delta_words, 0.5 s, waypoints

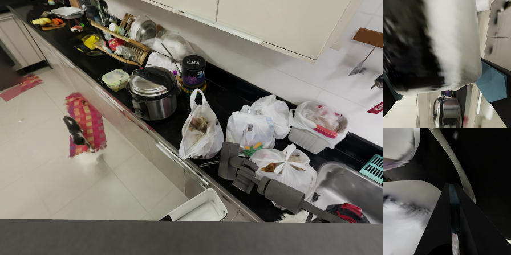R 146 780 459, -23 79 57, -15 55 -82, 0. L -64 647 136, 85 0 53, 0 100 1, 73. Base. Camera 1016, 1 77 64, 100 -1 0

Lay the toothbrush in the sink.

R right 16 down 2 near 52 tipnear 13 cw 12 tipright 2 open 1 L right 0 tipaway 0 close 12 B500500500
